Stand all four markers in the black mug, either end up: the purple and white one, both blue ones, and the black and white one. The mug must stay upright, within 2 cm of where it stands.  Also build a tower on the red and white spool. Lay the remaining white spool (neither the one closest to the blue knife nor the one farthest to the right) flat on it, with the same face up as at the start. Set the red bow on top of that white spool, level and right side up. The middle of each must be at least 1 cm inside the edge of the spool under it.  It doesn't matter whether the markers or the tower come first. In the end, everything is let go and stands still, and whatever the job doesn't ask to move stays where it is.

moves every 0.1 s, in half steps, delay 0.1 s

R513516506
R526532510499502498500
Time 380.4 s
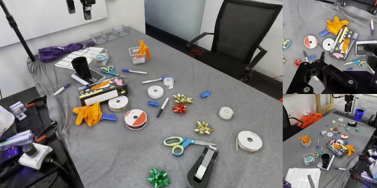C543 R447547393489599493426497568089e343470355

R554566525501506496500
R578594534500508494500
R598620542503510495500
R610634547503512495500
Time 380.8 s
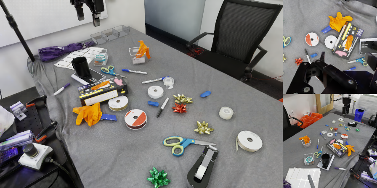C543 R453556396491599492427499568089e349471358

R617640549503514495500
R623636551503516495500
R626632552503516495500
R630630553504514494500
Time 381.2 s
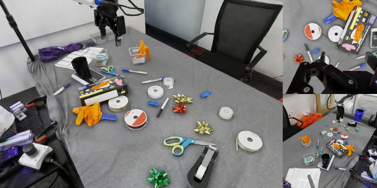C543 R468577403493600494430500572089e364475368

R632632552504514494500
R632632552504514494500
R635634553504514494500
R634636556504514494500
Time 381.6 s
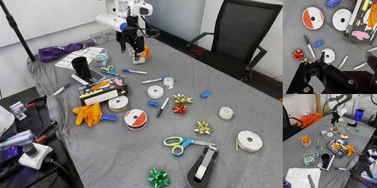C543 R484597409495600495434501575089e381485378

R634636558504514494500
R637638559504514494500
R635636560506514494500
R634634558506514494500
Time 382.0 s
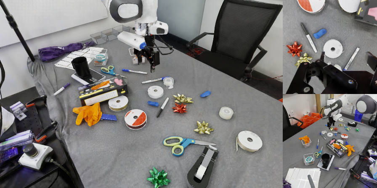C543 R500617416497600496438501579089e397502386

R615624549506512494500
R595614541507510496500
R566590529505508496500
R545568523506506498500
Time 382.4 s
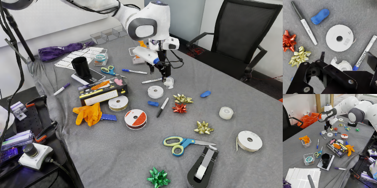C543 R514636421499600497442502581089e408522390

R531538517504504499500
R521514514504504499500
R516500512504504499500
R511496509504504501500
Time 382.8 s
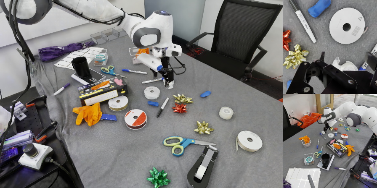C543 R517643423500600497442502581089e411531390

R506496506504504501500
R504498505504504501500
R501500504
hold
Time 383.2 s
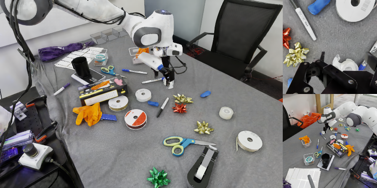C543 R518643423501600499443502582089e412532390

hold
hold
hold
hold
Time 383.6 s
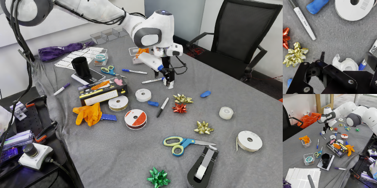C543 R519643424501600500443501582089e412532390

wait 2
R494498494499510503500
R490496489499522503500
R482492476498542501500
R474486464498558501500
R462480453497572499500
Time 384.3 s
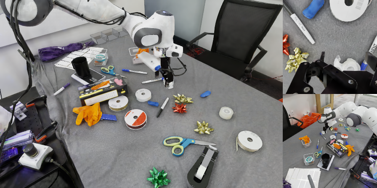C543 R518643423499600500455499589089e412532390

R454474450497580499500
R450468449497586497500
R445466446497588497500
R442468445497590497500
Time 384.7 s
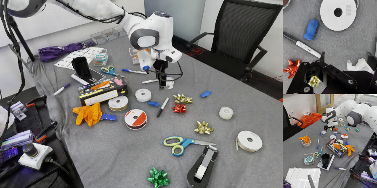C543 R514642417498600500495500600089e410526391

R440468444497590497500
R442470443496588495500
R442470445496586495500
R447486452496574495500
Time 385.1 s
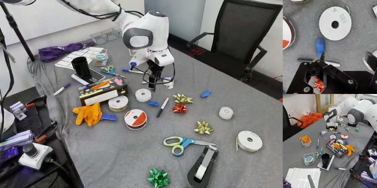C543 R509639410497600500540501592089e406519392

R450502457498564494500
R462518468498542494500
R473528475498524494500
R482518483498512494500
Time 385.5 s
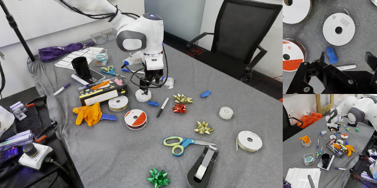C543 R504641406497600500565502576089e403515394

R490508489498506494500
R495502491498502494500
R498498492498502494500
R498498492498502494500
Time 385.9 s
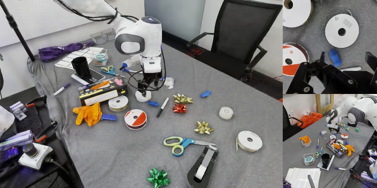C543 R502643405496600500567502574089e403515394

R498498492498502494500
R496498493
R494496494
R494492496
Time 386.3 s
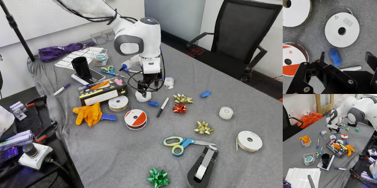C543 R503644404498600500568501573089e402515394

R495490497
R497490499
R498494501
hold
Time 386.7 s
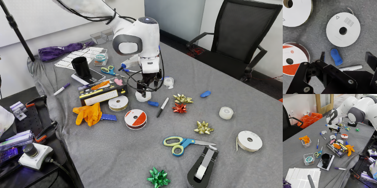C543 R502643404499600499568501573089e402514395

hold
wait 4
R501524502
R499546504
R498568507
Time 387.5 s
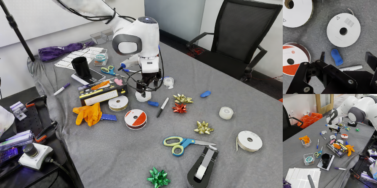C543 R502643404499600499568501573089e402514395

R502584508
R497574511
R495558516
R486536528
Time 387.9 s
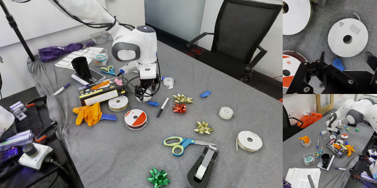C543 R499652405498600499568502573089e403518396

R478520535
R475512533
R474508529
R478504522
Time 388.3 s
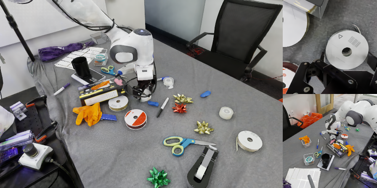C543 R495655410498600499568502574089e402519398

R483500514
R490496507
R494494502
R498494501502502499460
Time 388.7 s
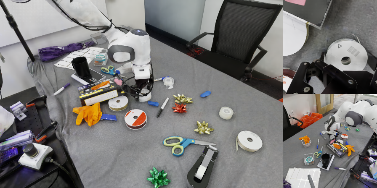C543 R493656412498600499567502574089e401518400

R498494501502500499460
R498496501502500499460
R498498501502500499460
R500498500502500499460
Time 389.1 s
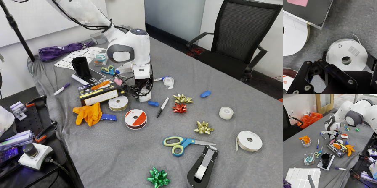C543 R493656412499600499568502574082e401518400

R501498502502500499460
hold
hold
hold
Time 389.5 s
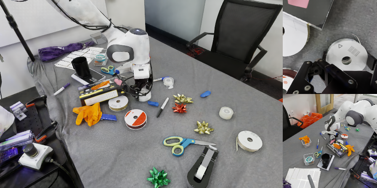C543 R493656412499600499568501574082e401517400

hold
hold
hold
R500476500
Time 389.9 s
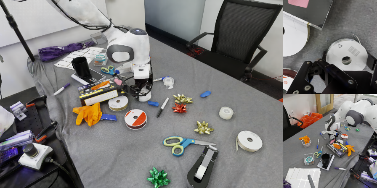C543 R493656412499600500568501573082e401517399

R501452502
R498416473500482500490
R494390443498466501490
R487398393497440503490
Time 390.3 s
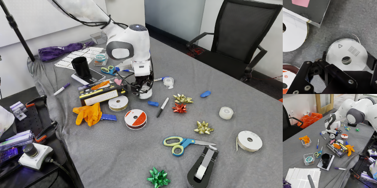C543 R494649412501600501566498576082e400513397

R479418356496420506490
R475438336496408506490
R471452333496404508490
R473462357496412506490
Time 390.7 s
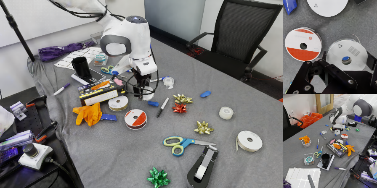C543 R495637392502600501533499594082e398503387

R478470381497420505490
R482494424497442503490
R486518456497460503490
R490524482495476504490
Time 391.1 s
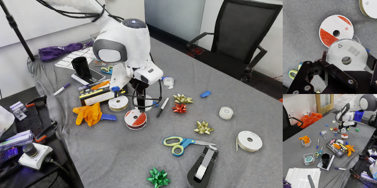C543 R493634374501600501499499600082e397497377

R496520493494484502490
R503514495494490500490
R508510491494492500490
R508510487494494500490
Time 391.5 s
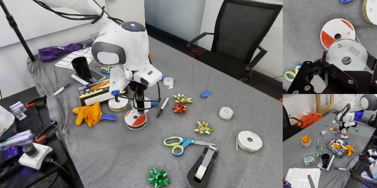C543 R491635375499600502493498600082e398497375

R508510485494494500490
R508510487496496499490
R507508489
R508506493
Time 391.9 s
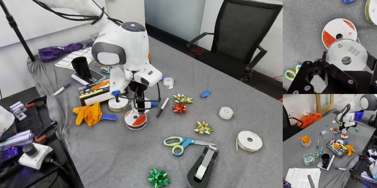C543 R491636374500600500491499600082e398498375

R507504496
R508500498
R506500498
R502498499
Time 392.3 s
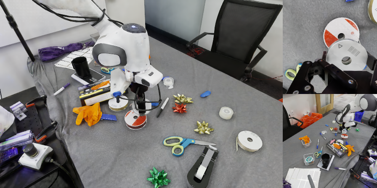C543 R491636373500600500490500600082e399498376

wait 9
R483516499
R467534496
R452554494
R446568494
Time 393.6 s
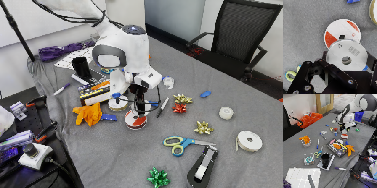C543 R490638372499600499490501599082e399499376

R458562501
R474548504
R489532506
R498522507503504497490
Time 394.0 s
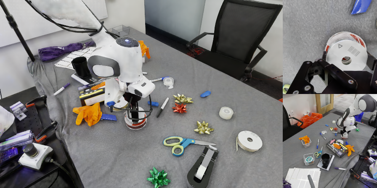C543 R483647371498600498489502599082e400501377

R502512506505504496490
R502508508505504496490
R504506507504504494490
R504504507504502494490
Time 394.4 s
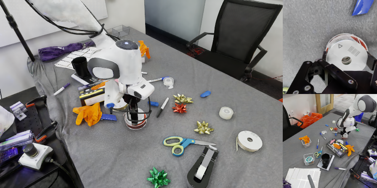C543 R483649371498600497489502599082e401502377

R502504508505502496514
R501504508505502496507
R499504504503502497507
hold
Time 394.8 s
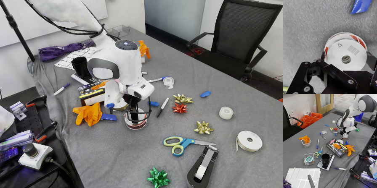C543 R483649371499600499490501599088e401502376

hold
hold
hold
hold
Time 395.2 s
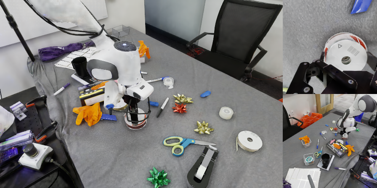C543 R483649371500600499490501600089e401502376

hold
R500482500
R500468500
R501444502
R500422500
R535416510499482498500
R566420521499462496500
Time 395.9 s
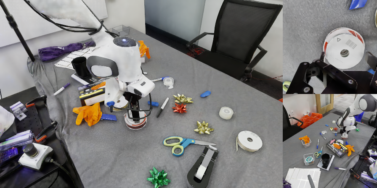C543 R486644372503600500490500599089e400500376

R607438531500442494500
R636456538501430491500
R657474538503424491500
R669490534503422491500
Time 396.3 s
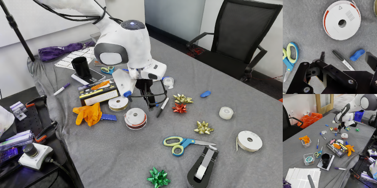C543 R501633378510599504463500593089e400500373

R672502533504422492500
R672506533504424492500
R651524531504436494500
R629540528503446497500
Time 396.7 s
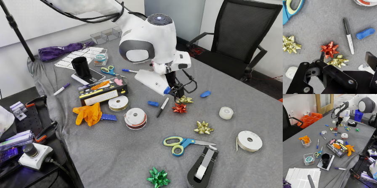C543 R524630384514598513430500572089e409512369

R586556519500466500500
R556562511496480501500
R529548505495488504500
R516528503495492504500
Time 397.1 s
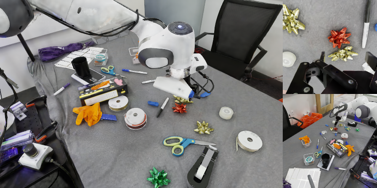C543 R536636387514597519420500559089e417527366

R508510499495494504500
R503502497494496506500
R499500496494496506500
R496504495494496506500
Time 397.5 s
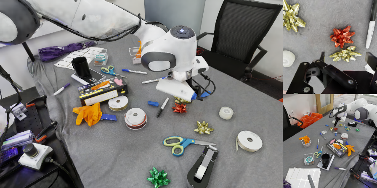C543 R538638388514597519418501558089e418532366

R497506497496498506500
R497508497
R497506499
hold
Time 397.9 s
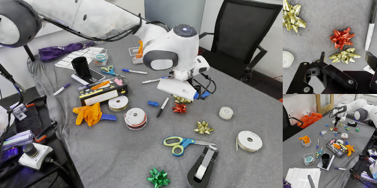C543 R538638387512598517417500556089e418533366

hold
R499496503
R499496503
hold
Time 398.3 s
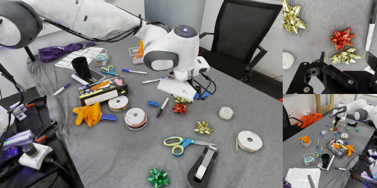C543 R538638387512598517418500557089e419534366

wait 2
R494522496
R491546492
R491570490
R494584489
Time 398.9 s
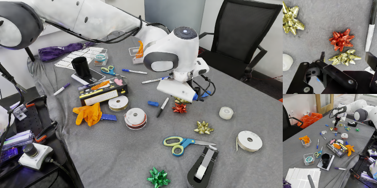C543 R537641387510598517418499557089e419535366

R503572491
R511554496499500492500
R516532499501500491500
R519520500501498491500
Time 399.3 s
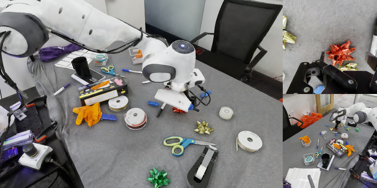C543 R534651386508598516418497558089e420540366

R519510500501498491500
R518506498501498491500
R516506499499498492500
R516506499499498492500
